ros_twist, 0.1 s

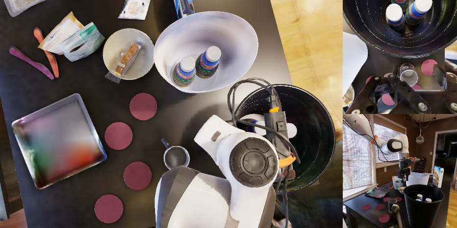R 493 -192 316, 3 -10 -99, -99 -10 -2, 62. Camera 519 -25 1153, 8 -3 -100, -2 -100 3

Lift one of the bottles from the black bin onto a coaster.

twist: {linear: {x: 0.014, y: -0.241, z: 0.052}, angular: {x: 0.14, y: 0.07, z: 0.55}}
gripper: {position: 0.063}
